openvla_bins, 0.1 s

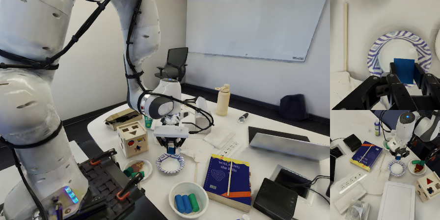R 30 193 769, 4 90 44, -99 -2 12, 30. Camera 650, -2 -90 -44

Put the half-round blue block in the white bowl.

133 135 117 128 158 143 0
